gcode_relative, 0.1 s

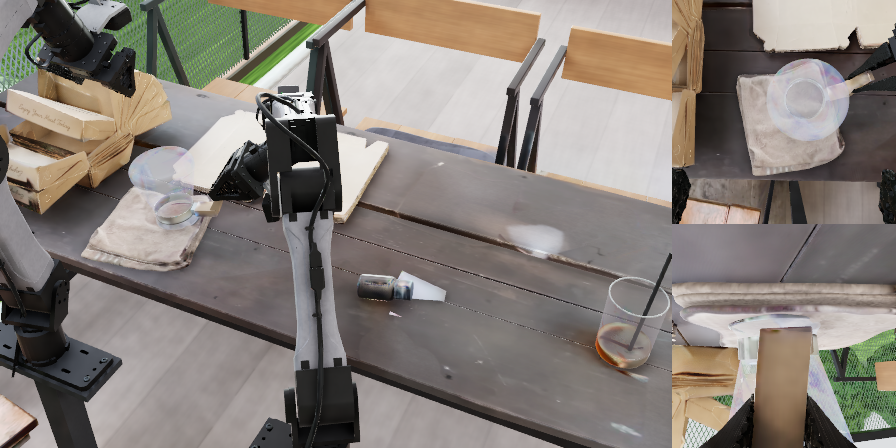R 377 162 82, -26 74 -61, -95 -31 3, 22. L 280 278 312, 48 1 -88, 0 -100 -1, 94. Camera -534 -495 877, 71 33 -62, 43 -90 0

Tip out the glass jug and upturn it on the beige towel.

T1 G91 G1 X0.0 Y0.0 Z0.0 A0.1 B-0.1 C0.0 S0.0
